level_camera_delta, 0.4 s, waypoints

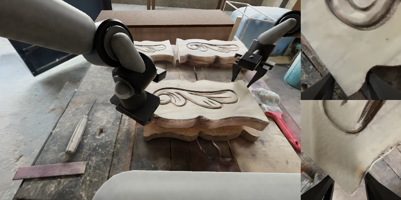R 298 317 377, -19 96 -22, -72 2 70, 42. L -22 329 249, 14 97 18, 82 -1 -57, 42. Base. Camera 407, 1 72 69, 100 -1 0

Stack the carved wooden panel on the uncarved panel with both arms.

R513515494500500500461 L513515493500500500458 B500500500
